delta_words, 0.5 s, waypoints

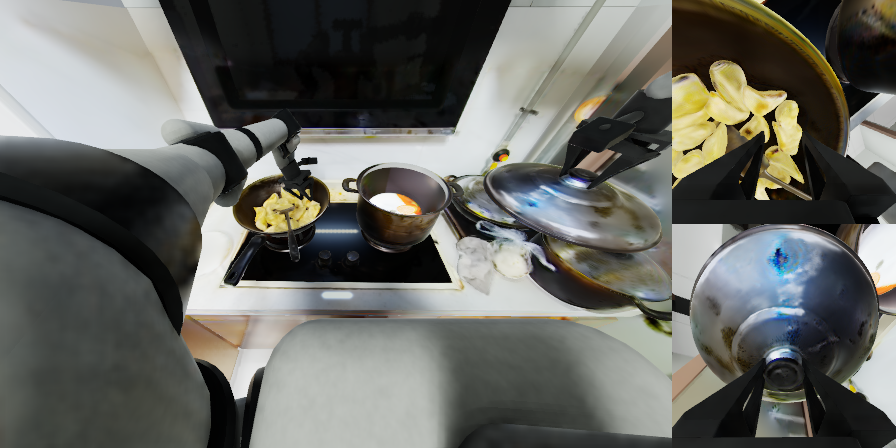R 470 195 318, 0 100 0, -34 0 94, 42. L -107 404 530, 34 94 -6, 79 -32 -53, 46. Base. Camera 559, 0 71 70, 100 0 0

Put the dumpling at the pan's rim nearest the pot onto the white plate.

R right 0 close 42 L right 23 down 44 near 4 cw 1 open 1 B500500500
